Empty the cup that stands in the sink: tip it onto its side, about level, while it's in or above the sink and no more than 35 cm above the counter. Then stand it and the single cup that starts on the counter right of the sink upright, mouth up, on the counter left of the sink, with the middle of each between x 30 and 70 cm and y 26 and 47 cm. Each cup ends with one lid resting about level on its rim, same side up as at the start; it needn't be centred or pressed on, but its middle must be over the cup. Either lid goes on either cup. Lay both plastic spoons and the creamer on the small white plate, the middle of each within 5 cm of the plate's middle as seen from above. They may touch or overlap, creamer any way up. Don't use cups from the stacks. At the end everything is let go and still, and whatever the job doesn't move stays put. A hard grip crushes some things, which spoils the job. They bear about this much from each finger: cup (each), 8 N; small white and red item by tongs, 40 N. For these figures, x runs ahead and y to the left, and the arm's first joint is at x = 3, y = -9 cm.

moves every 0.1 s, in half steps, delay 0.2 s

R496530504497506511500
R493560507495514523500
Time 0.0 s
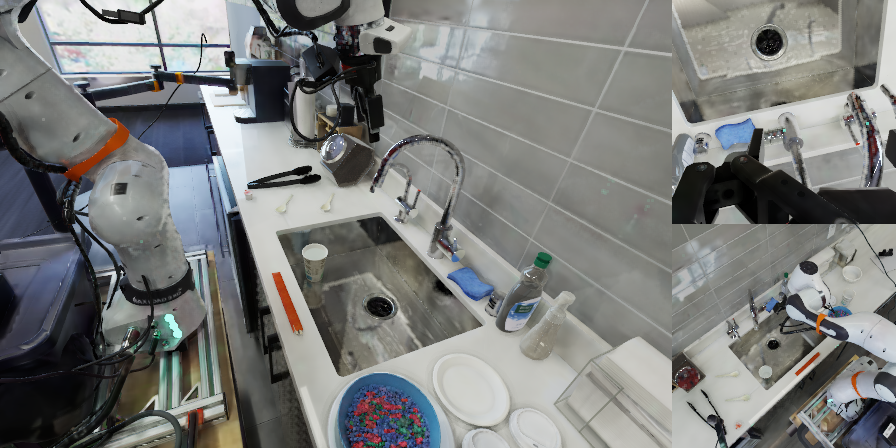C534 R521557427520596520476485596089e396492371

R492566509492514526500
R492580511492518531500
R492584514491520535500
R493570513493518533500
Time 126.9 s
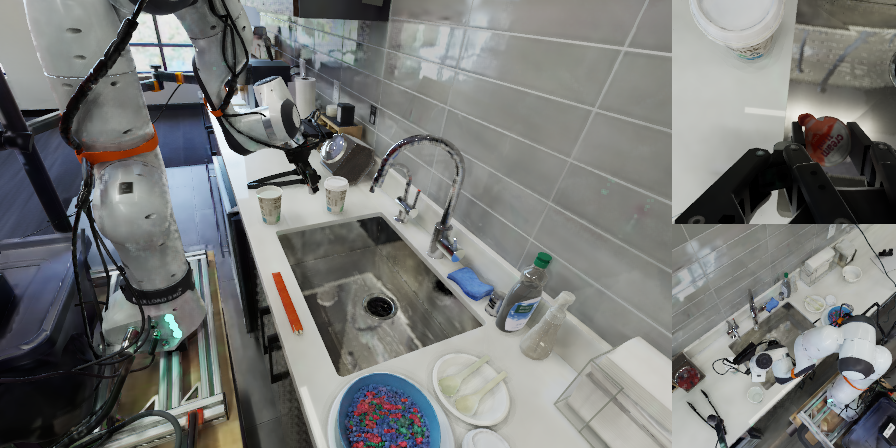C534 R492622483535592516543499410036e427491395

R561490431503538497500
R563492430504540499500
R561492431503540497500
R563492430503538497500
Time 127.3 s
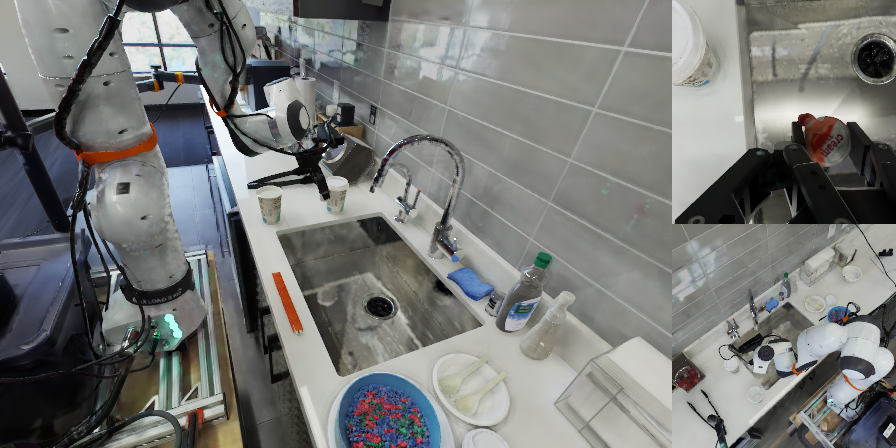C534 R501622472537593509526499403036e426491393

R563494430503538497500
R563494430503538497500
R564496429503538497500
R564496429501538496500
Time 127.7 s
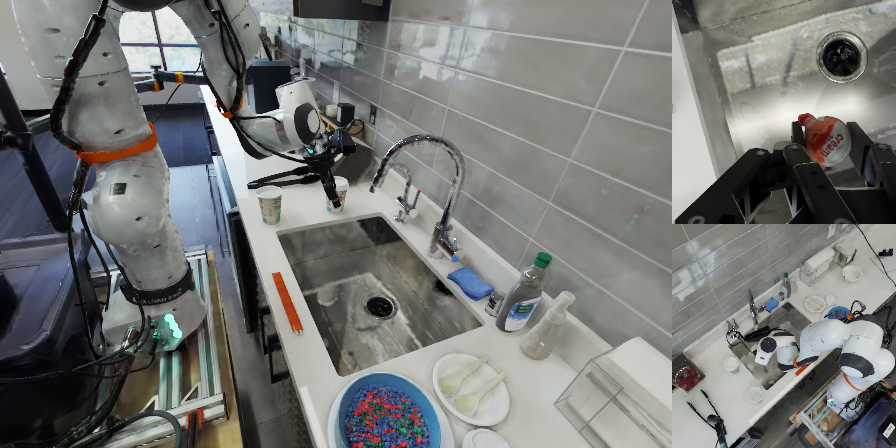C534 R511622461538593502507499400036e427490392

R566494433501536496500
R568494433501536496500
R571496433500536494500
R573498434499536496500
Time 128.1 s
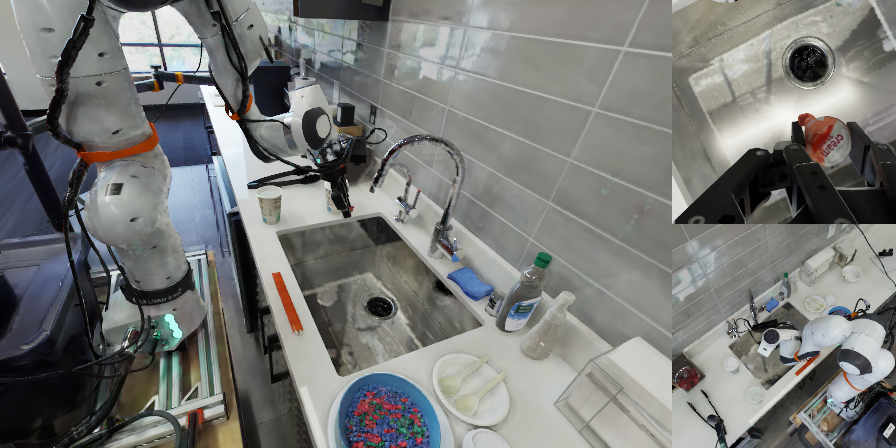C534 R518622449537593495488500401036e428490390

R573502434499536496500
R576506434500536497500
R576510437500534497500
R578514434500534497500
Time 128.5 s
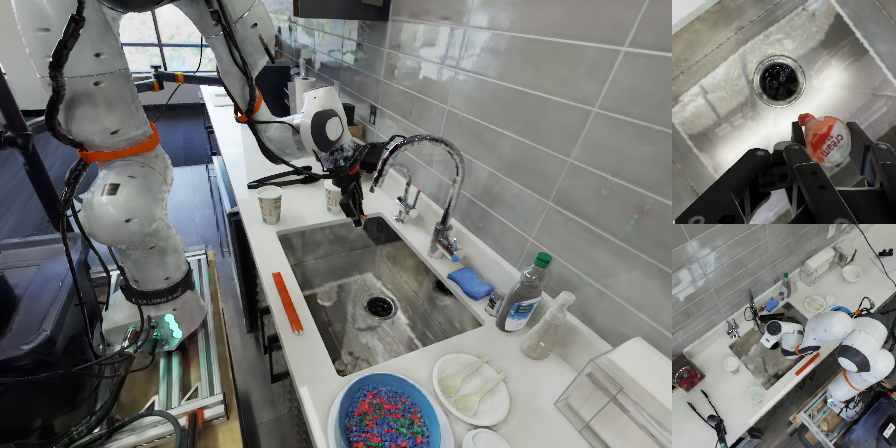C534 R526621437536593488470499405036e430491389

R577516433500534497500
R577518433499534496500
R578518431499534496500
R578518431499536496500
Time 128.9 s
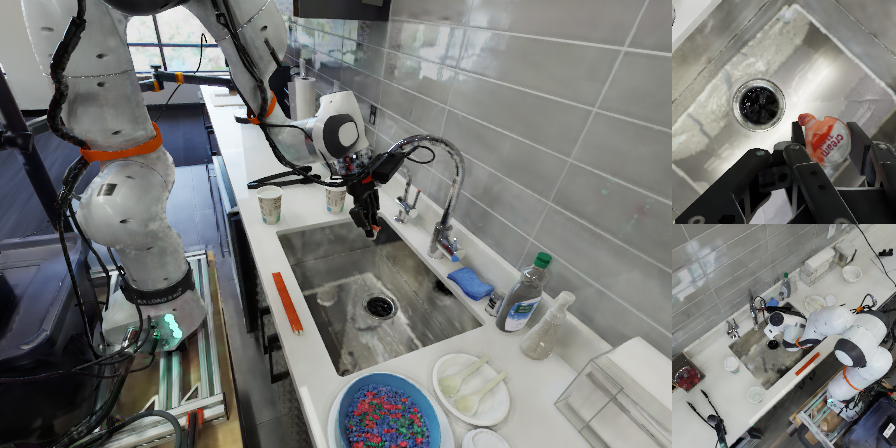C534 R534622425533593482454500411036e434491388

R578518431499534496500
R578520428497534497500
R580520427497534497500
R578522426497534497500
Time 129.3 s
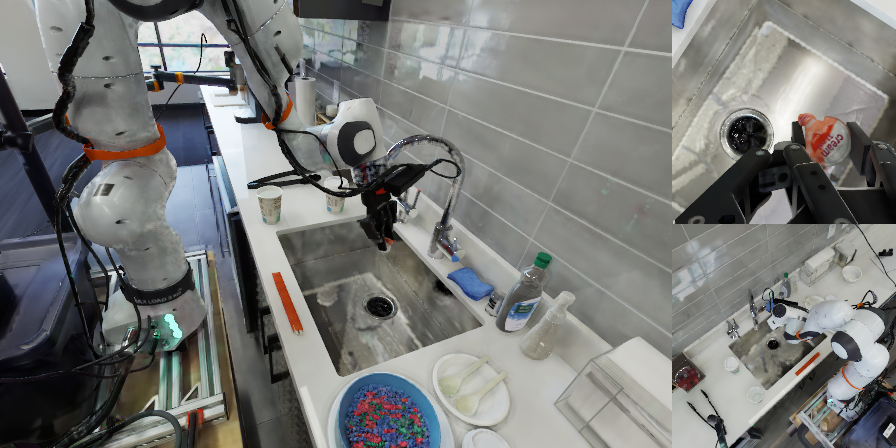C534 R542623413529593477439500421036e440493387

R578522426497534497500
R577524424497534497500
R575524426497534497500
R575526426499536496500
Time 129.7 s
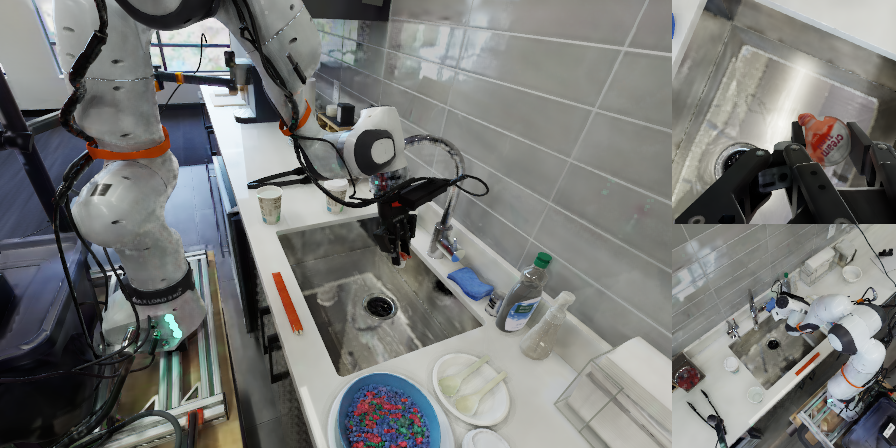C534 R550625401525593472426499432036e446495386

R575526423499536496500
R574528424499536499500
R573528423499536499500
R573530423499536499500
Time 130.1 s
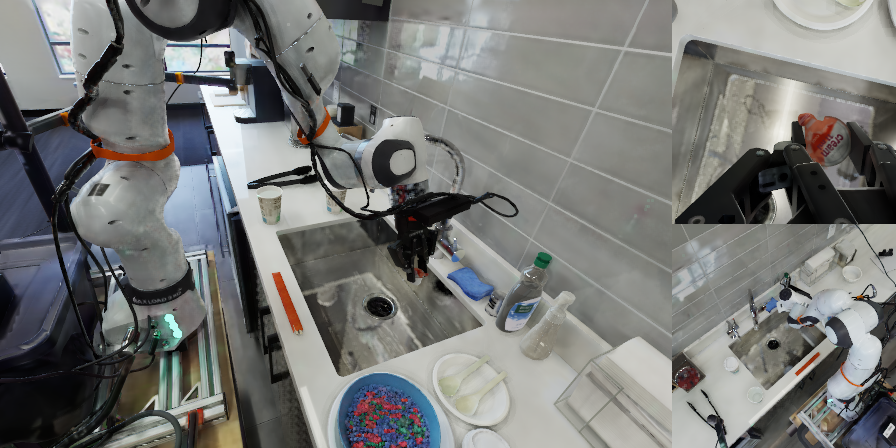C534 R557627389521592467416499446036e452498384

R573530423499536499500
R573530420499536499500
R573532417499536499500
R571532419499534499500
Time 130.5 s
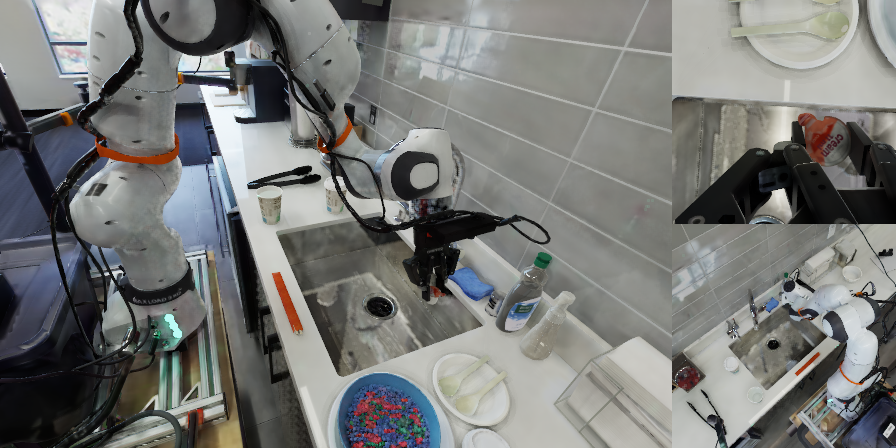C534 R564629377514592465408499460036e459501383

R571534419497534497500
R571534416497534497500
R570534417497534497500
R568542419496534499500
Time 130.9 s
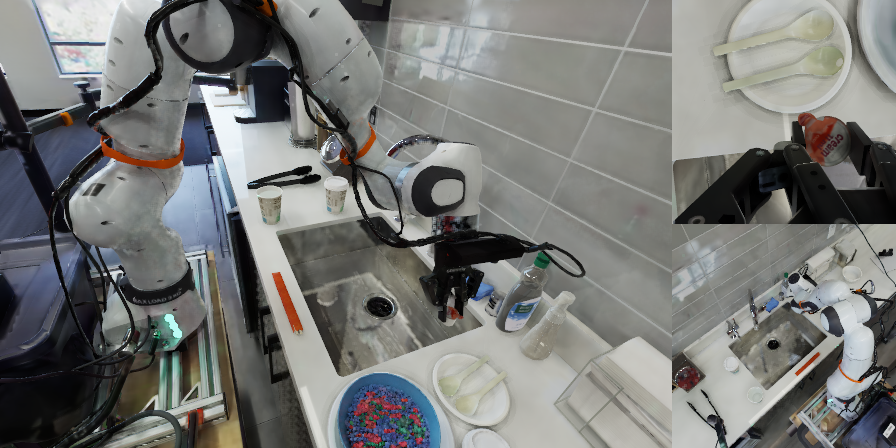C534 R571632364509593463403499476036e466506380

R568552419496532499500
R566560424496530499500
R556570443496524499500
R548574460496516499500
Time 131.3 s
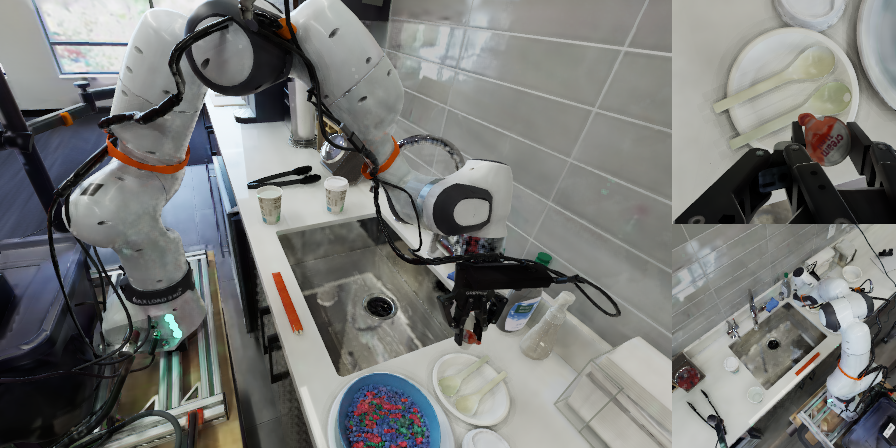C534 R577636353503593462400499491036e473512378

R539570474496512499500
R534560483496508499500
R532550484496506496500
R530540484496506496500
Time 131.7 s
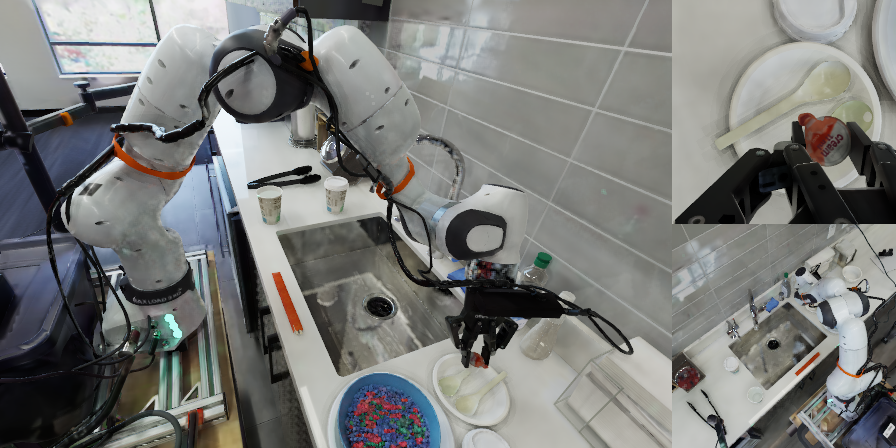C534 R579645349499593462400498497036e479519377

R530534484496504496500
R528528486497504494500
R527528487497504494500
R525530488497502494500
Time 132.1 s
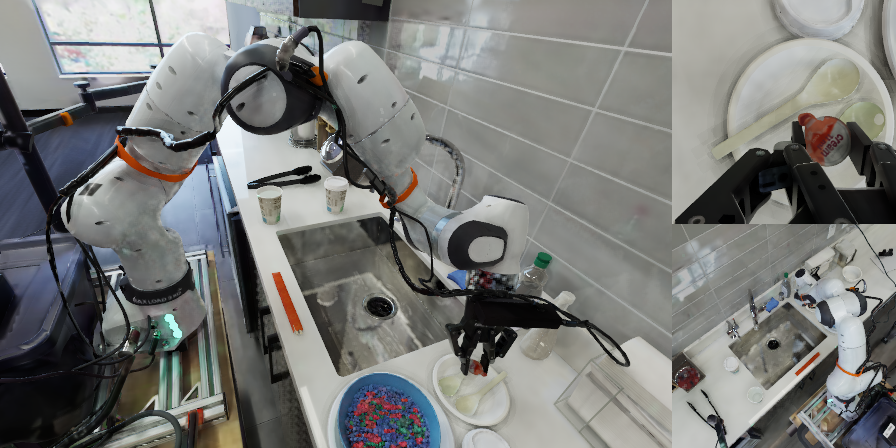C534 R580649348498593462400497498036e482522376

R527532490497502494500
R525530491497502494500
R527526490496502493500
R527520490496502493500
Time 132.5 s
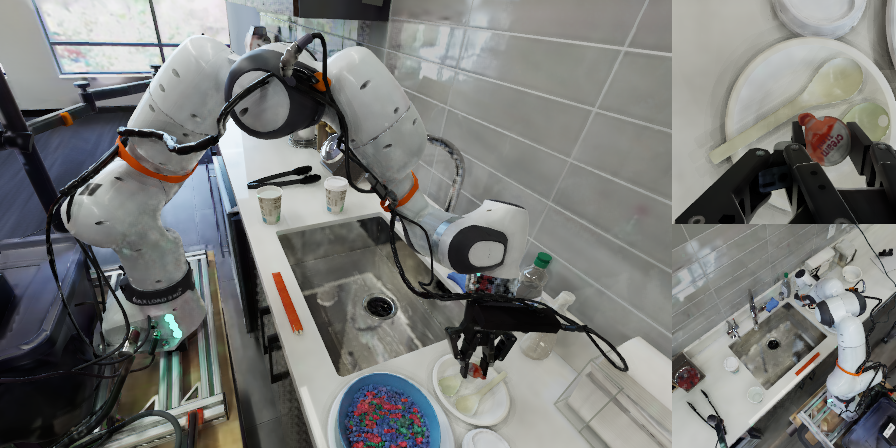C534 R580651348497593462400497498036e483523376

R527516490496502493500
R527514490496500493500
R525514491496500493500
R523514491497500494500
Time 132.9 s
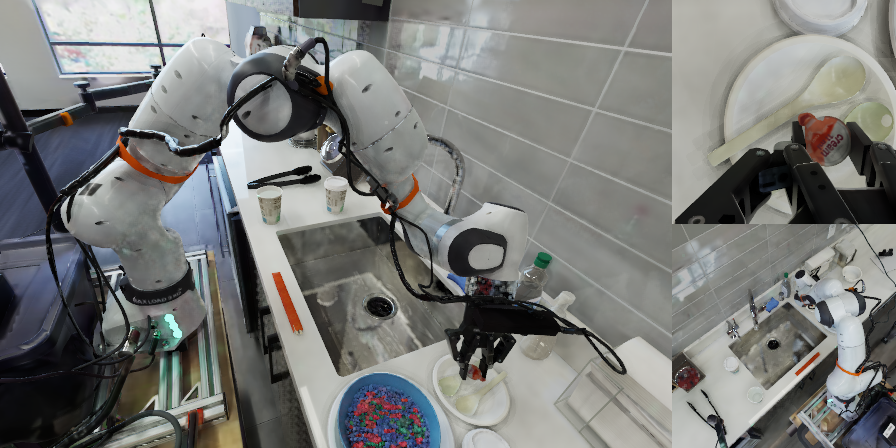C534 R580652347498593462400497499036e484525376

R515512493
R510506496
R504500499
R501496499
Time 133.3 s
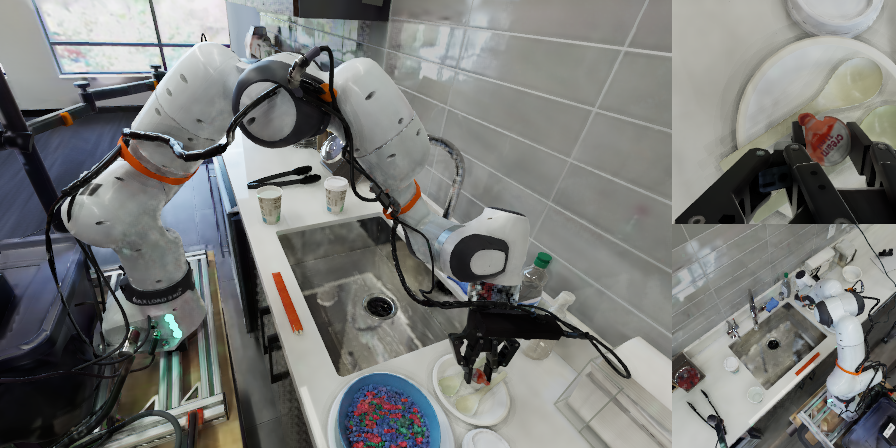C534 R583654346500592462400500500036e485526376

R499494499
R497494497
R496496499
R496496499
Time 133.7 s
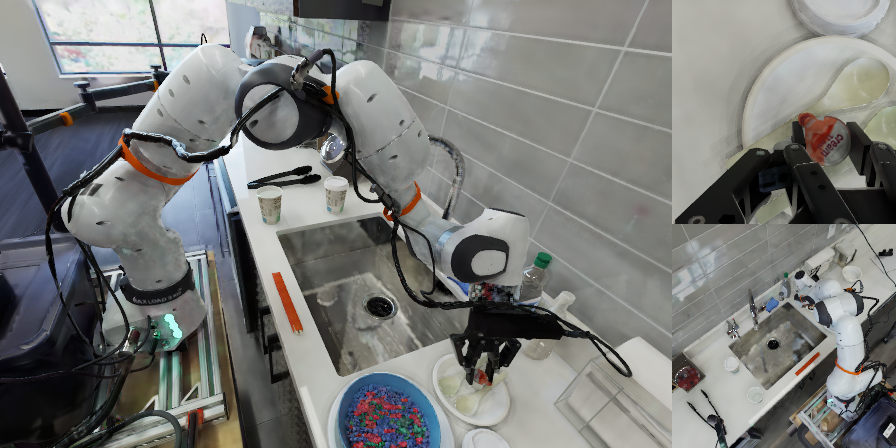C534 R584654346500592461400500499036e485527376

R494496500
R496496501
R496496501
R496496501
R496498501500500500517
R494498500500500500517
R496490501500500500514
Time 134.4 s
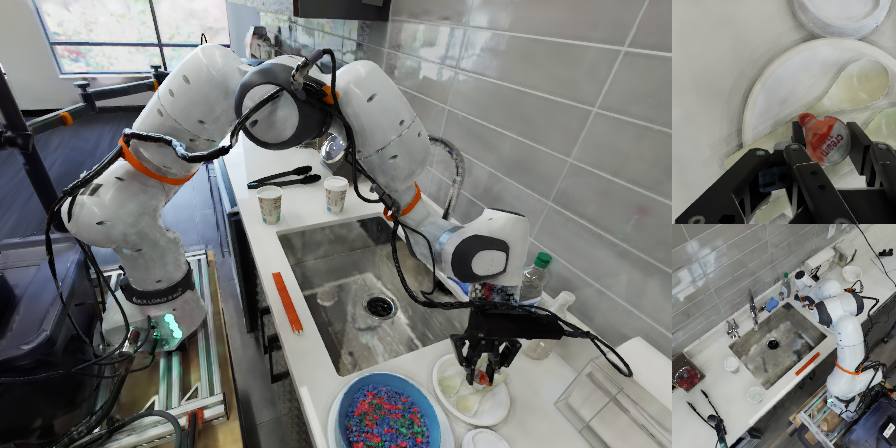C534 R584654346500592461400500499039e485527376

R496482501
R493444499
R490410499501504501500
R479404482509516503500
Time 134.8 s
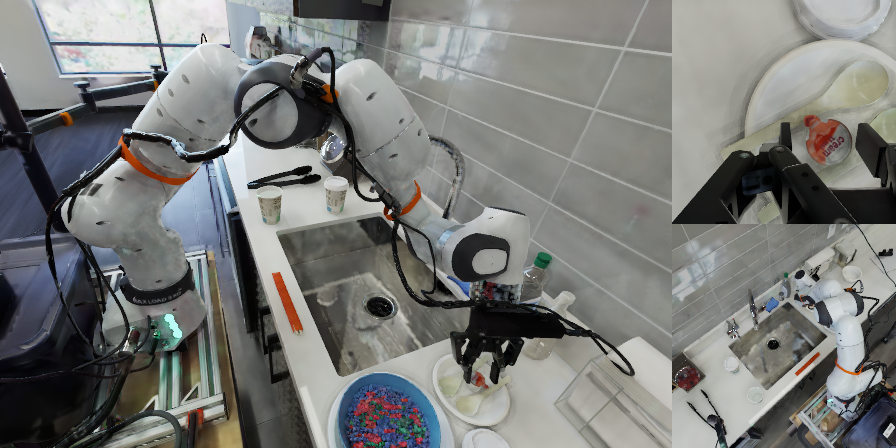C534 R585652346501592461400501499053e484525376

R466414469516526504500
R459448459524534504500
R456478454528538502500
R460500452530540501500
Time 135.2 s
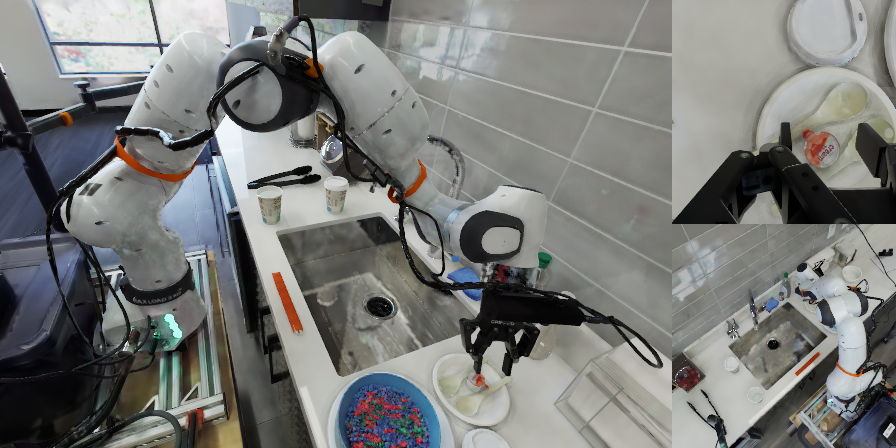C534 R584638341499593463401503510053e480520374

R464508454531540500500
R474510455533540498536
R482508455532540495536
R494508455532538493533
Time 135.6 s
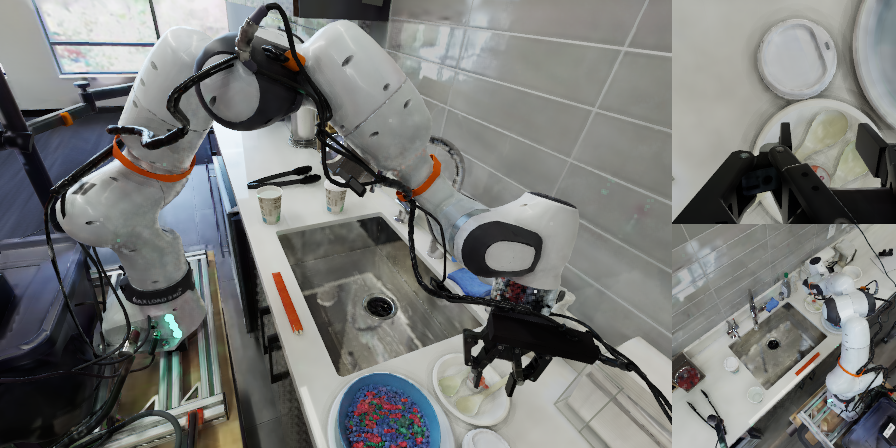C534 R578638331494597474405503531056e478519368

R504508459530534493523
R510510467527528493514
R515514476523522494500
R518518484521516496500
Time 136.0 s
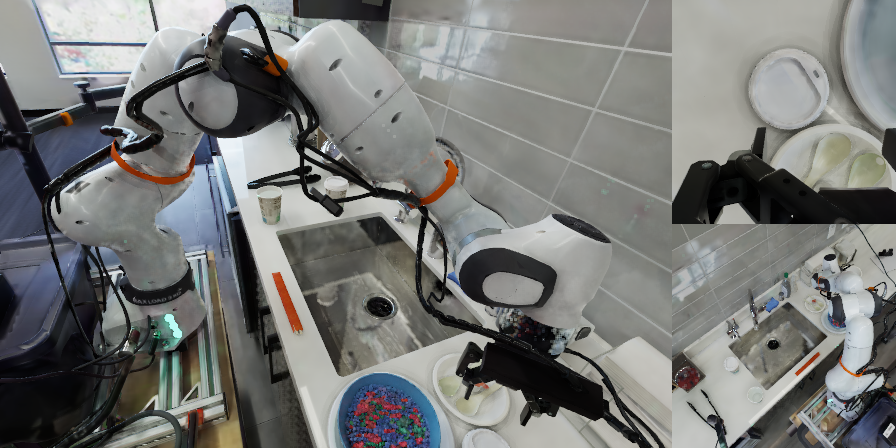C534 R576637321495599486413503549089e477519362

R520518491518512496500
R520518494518510496500
R520518494516508496500
R521516493516508496500
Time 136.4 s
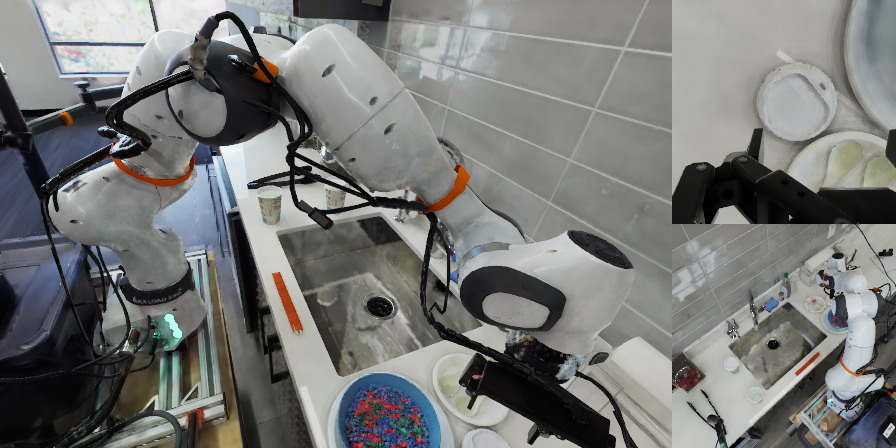C534 R576638317497600492417502556089e477520359

R521516493516508496500
R521516496516506496500
R520516500514502497500
R518514504511500497500
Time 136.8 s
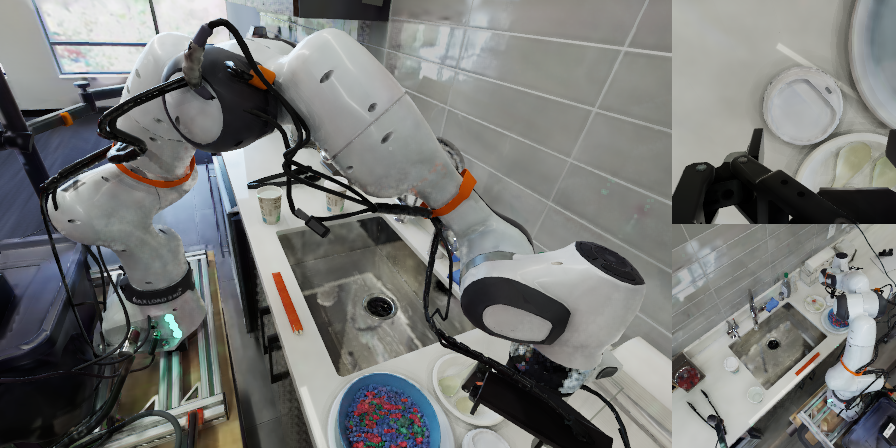C534 R577638315499600495420502560089e477521357

R517514508510498498500
R516512510510498498500
R516512510510498498500
R516512510510498498500
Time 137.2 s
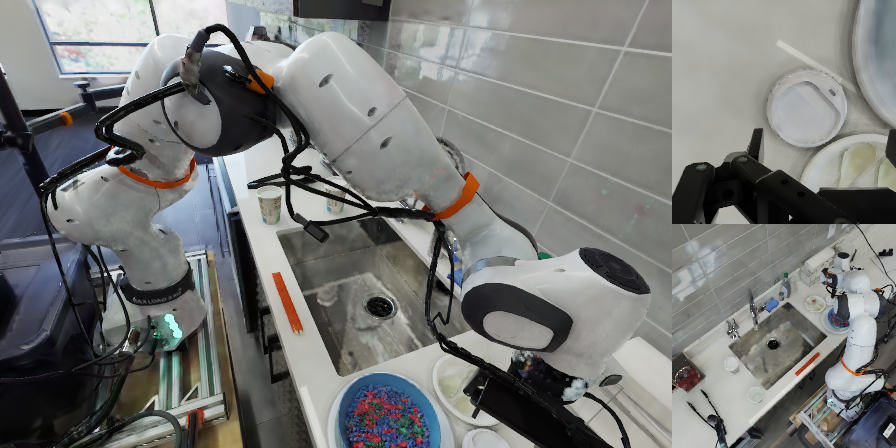C534 R577639314499600496421502561089e477522356

R514512505508498500500
R509508503
R504504501
hold
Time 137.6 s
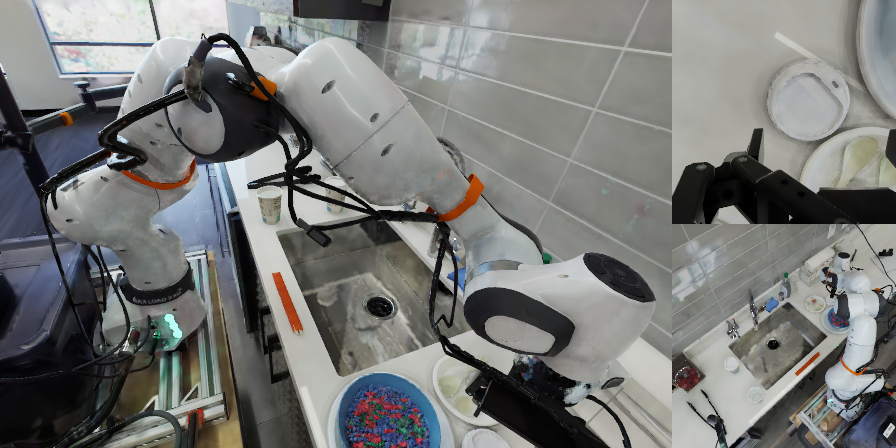C534 R579640315500600500420500560089e478523355

hold
R499496501
R497498500
R497498500
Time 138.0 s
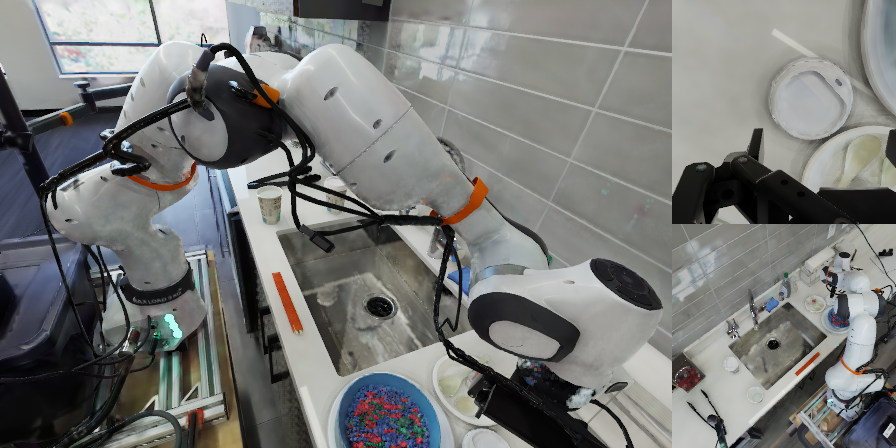C534 R579640315500600501420499560089e479524355

R497498500
R497498500
R497498500
R497498500
R494522500
R493546501
R494570500
R497582500
R503572497
R507562496
